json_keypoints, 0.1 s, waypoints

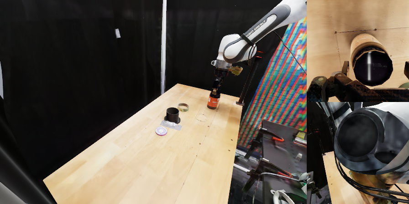R 511 -183 126, -2 4 -100, 0 100 3, 87. Camera 365 680 498, 54 -67 -50, -78 -62 0
{"arm": {"points": [512.4, -186.9, 245.9, 510.3, -236.4, 124.1, 510.8, -129.1, 127.8]}}

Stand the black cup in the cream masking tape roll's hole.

{"arm": {"points": [513.6, -187.5, 244.9, 513.2, -240.8, 124.8, 514.2, -133.3, 125.1]}}
